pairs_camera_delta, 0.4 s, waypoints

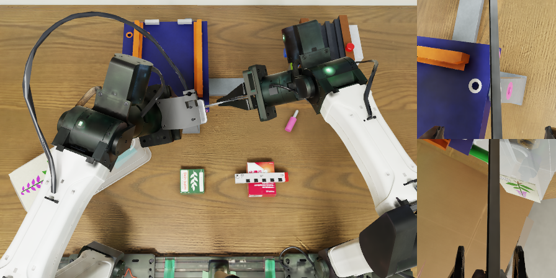R 31 -73 688, -87 17 46, 22 97 7, 3. L -65 -52 686, 43 -16 89, 20 98 8, 46. Camera 890, 1 -33 -94

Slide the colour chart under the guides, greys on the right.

R: grip=-3 | L: position x=+3 y=-1 z=+14 rotation rx=-1.5 ry=-0.6 rz=-0.8 grip=+1
